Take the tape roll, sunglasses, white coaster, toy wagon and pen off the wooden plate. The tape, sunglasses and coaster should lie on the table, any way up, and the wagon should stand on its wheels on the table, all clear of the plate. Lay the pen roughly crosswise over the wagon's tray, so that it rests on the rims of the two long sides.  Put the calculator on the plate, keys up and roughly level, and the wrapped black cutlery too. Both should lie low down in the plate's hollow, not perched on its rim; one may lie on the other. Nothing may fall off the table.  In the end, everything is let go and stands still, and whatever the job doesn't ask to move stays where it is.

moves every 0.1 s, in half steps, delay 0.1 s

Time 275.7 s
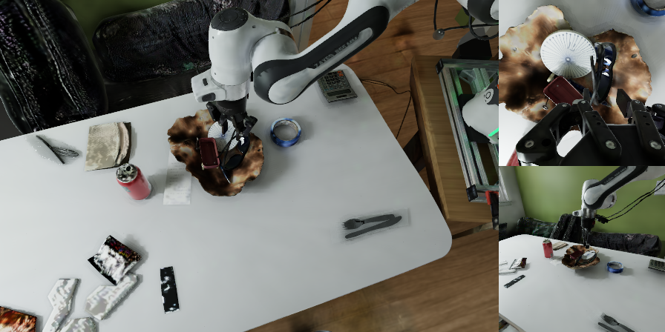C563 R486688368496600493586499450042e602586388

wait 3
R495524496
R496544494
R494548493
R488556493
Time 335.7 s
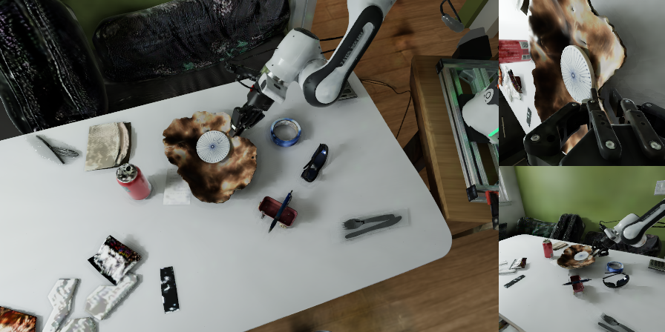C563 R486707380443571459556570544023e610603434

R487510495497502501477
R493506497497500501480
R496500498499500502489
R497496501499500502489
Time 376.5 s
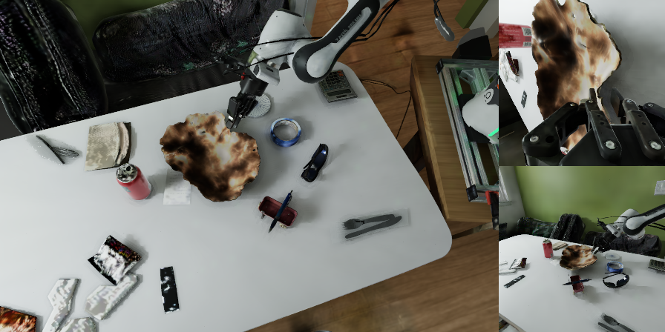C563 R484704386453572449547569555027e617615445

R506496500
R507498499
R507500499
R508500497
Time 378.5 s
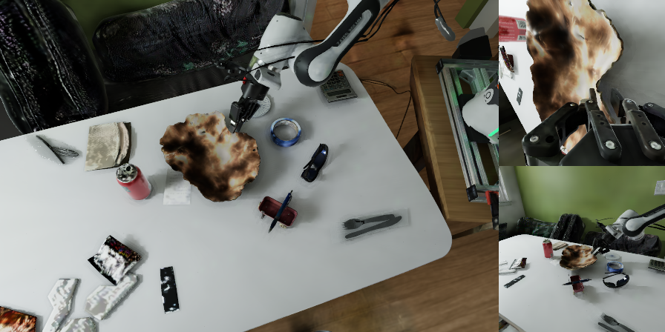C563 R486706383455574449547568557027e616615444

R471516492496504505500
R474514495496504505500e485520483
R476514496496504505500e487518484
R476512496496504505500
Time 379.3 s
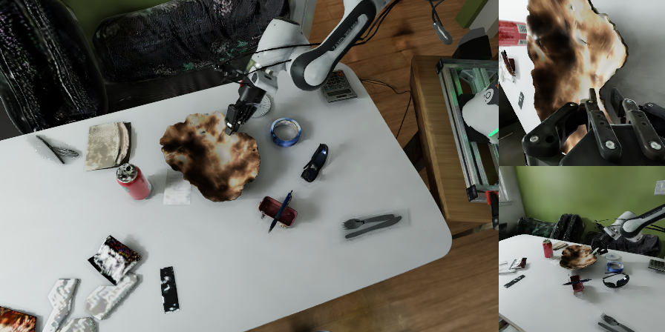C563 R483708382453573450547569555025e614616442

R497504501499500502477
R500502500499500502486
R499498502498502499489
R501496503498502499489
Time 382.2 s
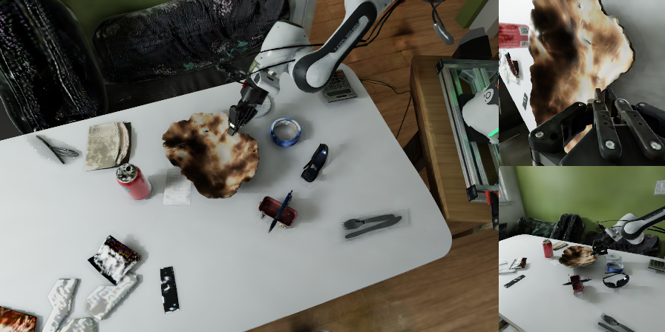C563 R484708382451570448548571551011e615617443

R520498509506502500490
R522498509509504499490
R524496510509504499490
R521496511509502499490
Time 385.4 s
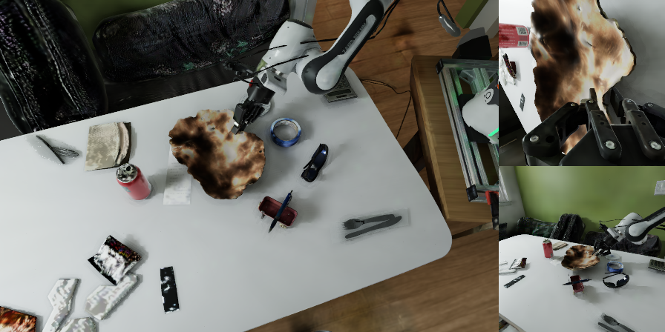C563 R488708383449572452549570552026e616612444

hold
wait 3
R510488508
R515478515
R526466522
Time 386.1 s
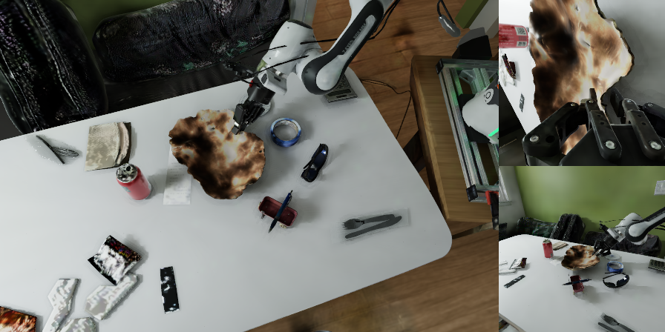C563 R488708383449572452550570552026e617612444

R533456525
R558438533503494497500
R579426540508492497500
R602438536524484495500
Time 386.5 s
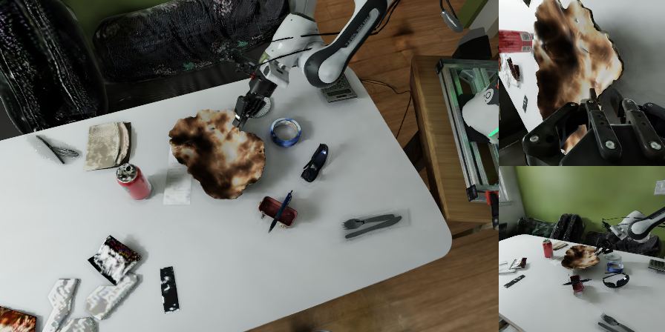C563 R490704388448571452549571551026e620609447

R621456533536476491500
R631476524546472489500
R633488525553470487500
R633494530556472486524
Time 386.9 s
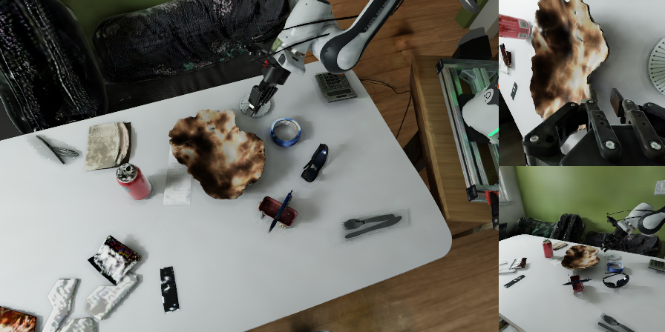C563 R501698393452577457543563565026e627597450

R632494536557472487524
R631492540557474487521
R630490542558476490512
R628488541558476490500
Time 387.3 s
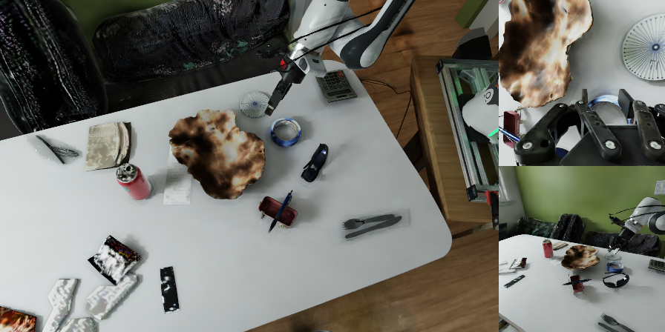C563 R516698396459586470533544584049e630581445

R627486538558478490500
R623482537558478492500
R623480537555478493500
R622478536554478495500
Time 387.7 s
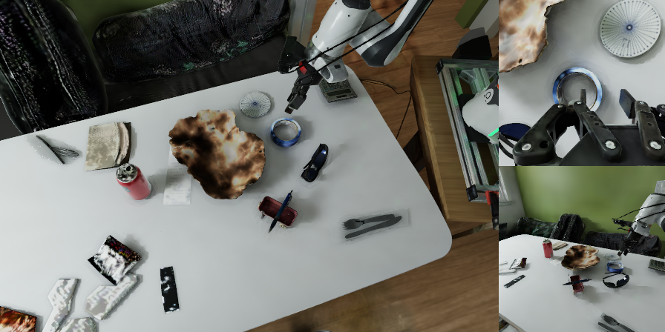C563 R530699401465593489521519596050e632566433

R622476536554478495500
R622478536554478495500
R620478535552478494500
R620478535552478494500
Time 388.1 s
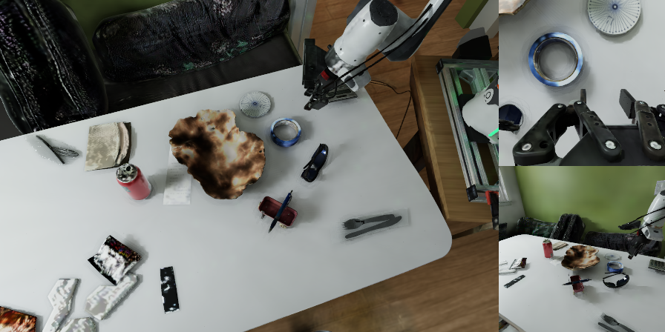C563 R544698405467594508508494600050e635555420

R620478535552478496500
R620480535554478496500
R620480535554478496500
R591482525538484497500
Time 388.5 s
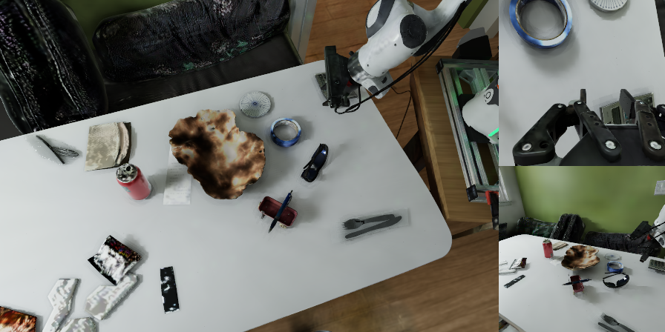C563 R558698410467590527494470595050e640548411

R585484520534486497500
R578486522529488499500
R577490519529488499500
R570492514522492499500
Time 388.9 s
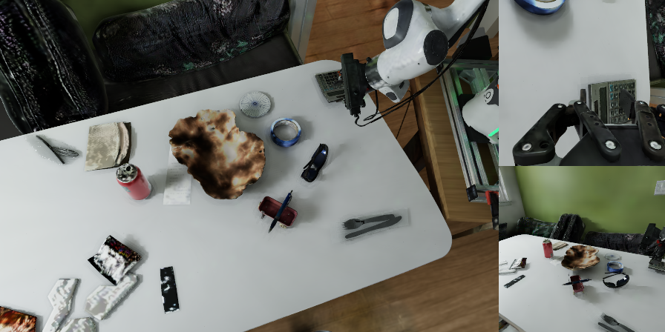C563 R568697413465586538486455588050e644545404

R561496510516494498500
R552498506511498500500
R545500506508498501500
R542502504506500500500
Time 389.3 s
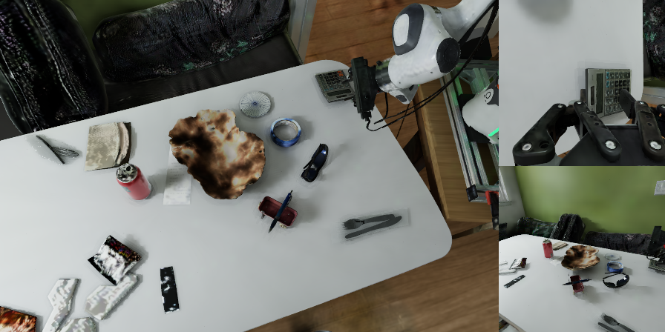C563 R574698415464583543483449584050e646543402

R540502504
R540502504
R540502504
R535502504
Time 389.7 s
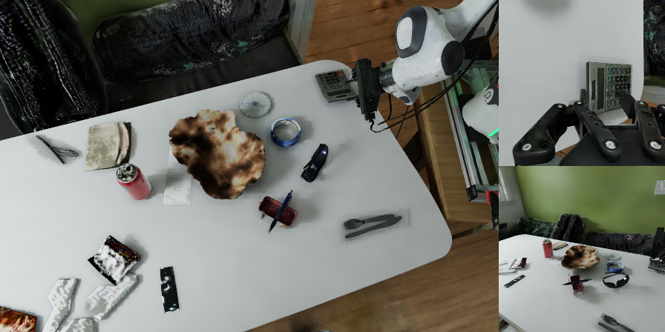C563 R576699415464583543483448584050e646543402

R531498504
R526498505
R524496504
R524496504
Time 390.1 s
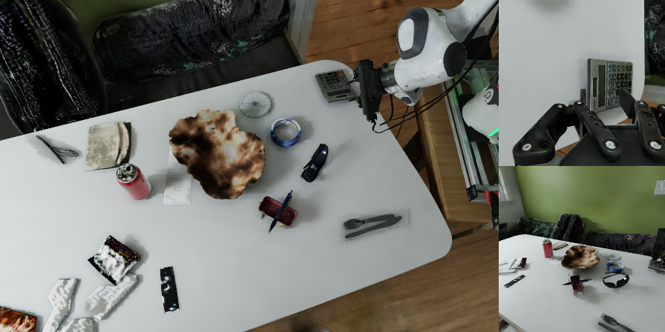C563 R577699415464582544483448584050e646543402

R524496504
R523496503
R516494502
R506494500
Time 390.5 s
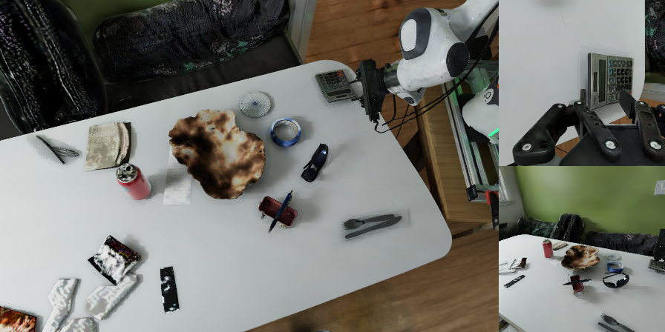C563 R580699416465582544483448584050e647543401

R501496498
hold
hold
hold
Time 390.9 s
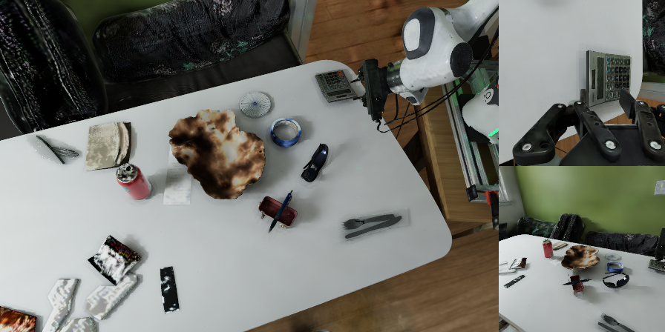C563 R581698416464582545483447583050e648542400

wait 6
R491518507
R484532513
R476550520498498499500
R472560521
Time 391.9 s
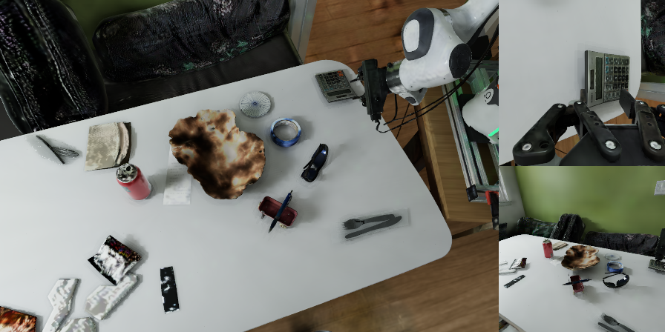C563 R581699417464581546483446582050e647543400

R470564520
R476556516
R479550513
R482542512
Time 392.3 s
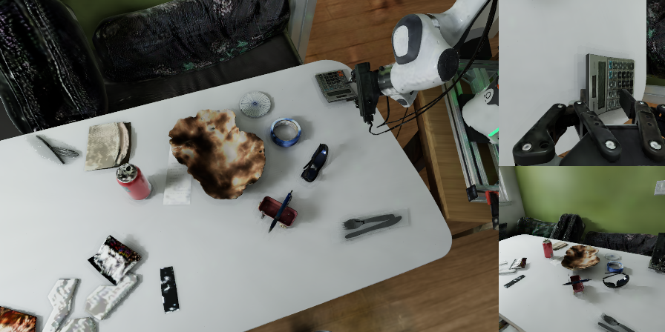C563 R577705420463581546483446582050e641547409

R482538512
R484534513
R486530512
R489530511
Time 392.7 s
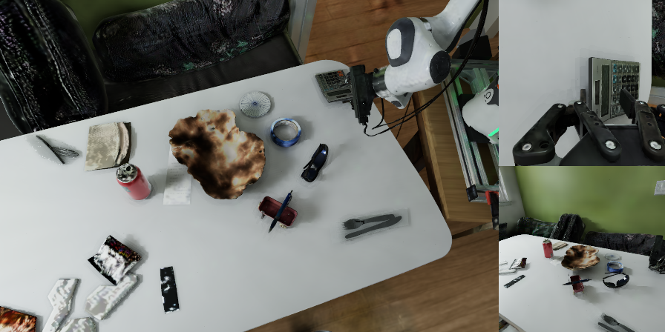C563 R575708421464581545482446583050e637550413

R491530511
R491528511
R494524510
R494520508
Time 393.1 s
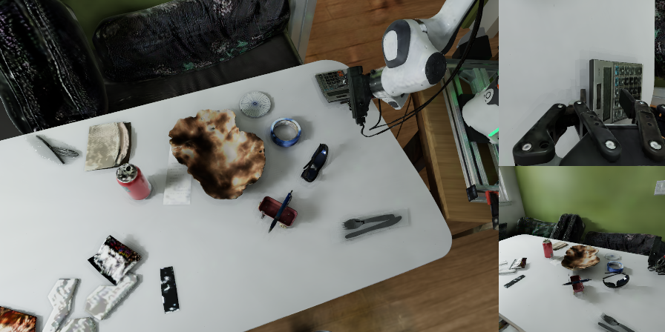C563 R574711422464582545483447583050e636552415

R497516507
R497514507
R498514506
R498514506
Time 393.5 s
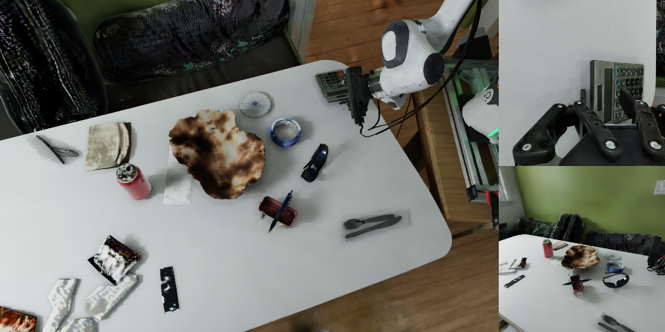C563 R574711422464582545483447583050e635553416

R498512504501498498460
R497510501501498498460
R498506499500498500460
R497502497500498500463
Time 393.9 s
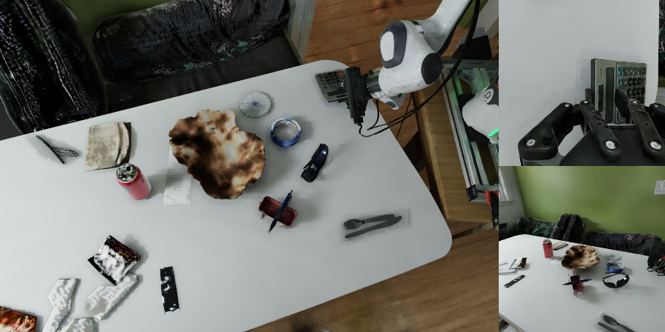C563 R574713423464582544482447583034e634554417

R499498497500498500471
R502500496500500500472
R503500497498500499472
R503500497
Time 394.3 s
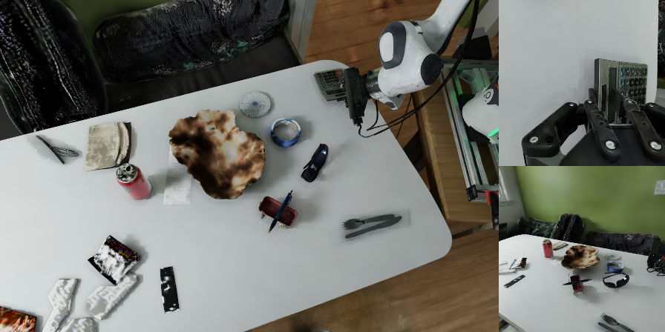C563 R573713423463582545482447583029e634554417

R503500497
R503500497
R503500497
R503500497
R503500497
R503500497
R503500497
R503500497
R503500497
R503500497
R503502497
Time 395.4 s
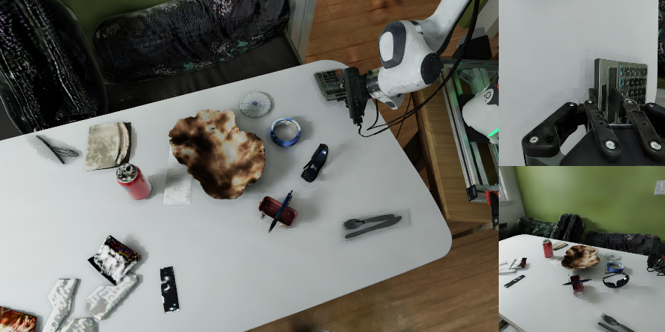C563 R573713423464582544482447583028e634554417

R503502497
R503502497
R503502497
R503502497
R503502497
R503496497
R503490499
R503486499
R504482502
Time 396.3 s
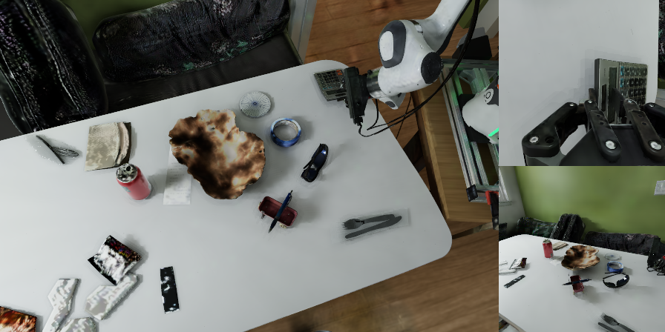C563 R573712423464582544482448583028e634554417

R503478503
R503476508
R502470510
R503464514
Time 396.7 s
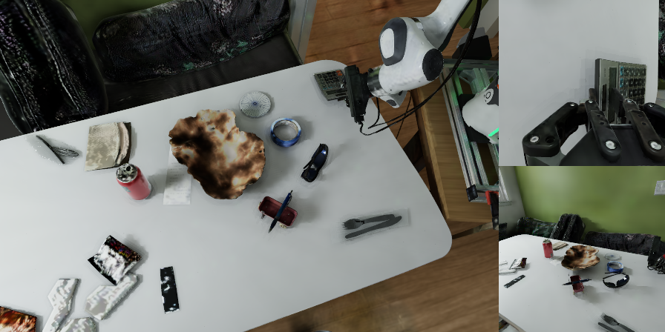C563 R573711422463583542481449584027e635553416

R502458516507500499490
R502454520507500499490
R500444526509500499476
R499436532509500499477
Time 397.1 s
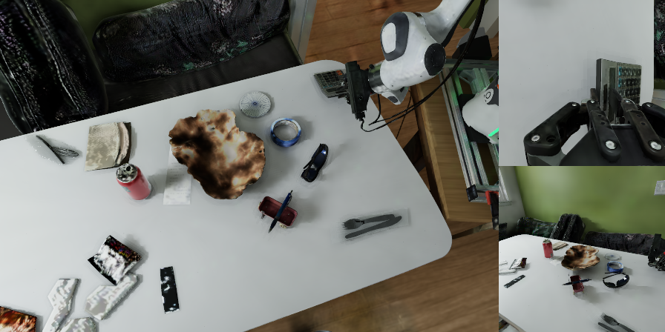C563 R573708422463583541482450585023e638550414

R496422546509500499478
R495412559509500499480
R496386557511500500481
R498364551513500501483
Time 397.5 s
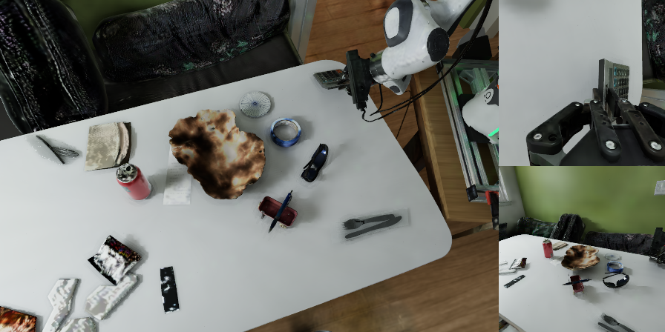C563 R572700425464584540481452586017e644546409

R485350526514492502485
R471344501517482505488
R456374481521474507490
R445408470523468507490
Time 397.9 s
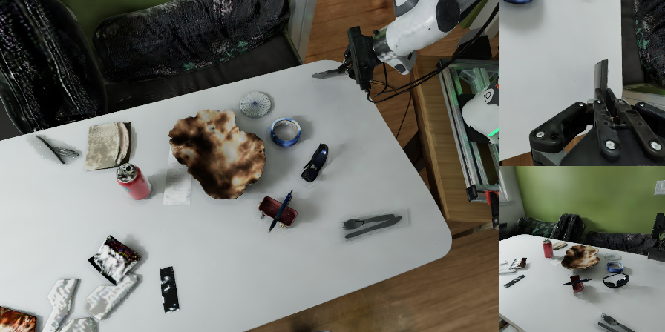C563 R568684425461585536478453586010e654540399

R442442463523468507490
R433462457521466507490
R421468456518464508490
R412468461518464510490
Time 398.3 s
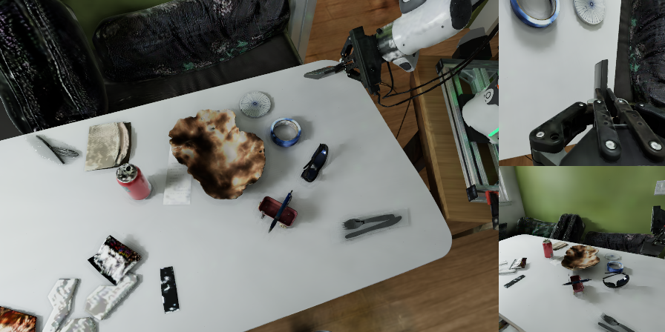C563 R562676417453582534466448578010e657539392

R403472457515464511491
R398476453512464512490
R399478451512466512491
R396478448510466513491
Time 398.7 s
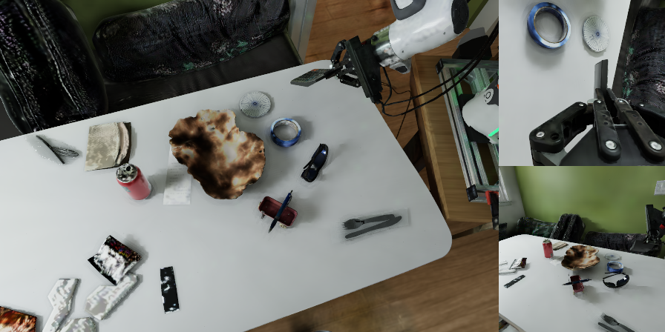C563 R552674409445579528453444568010e655539393

R393478444510464513490
R394476447510466513490
R391476444510466513490
R390474443512464514490
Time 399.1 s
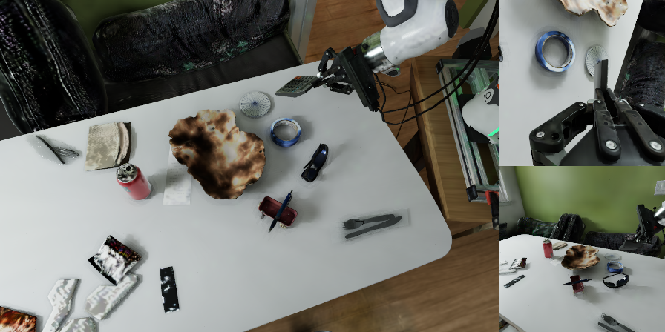C563 R542673400439577519444441558010e649541397

R391474444512464514490
R390474443512462514490e444528524
R390474443512462514491e442532525
R391474444512462514490
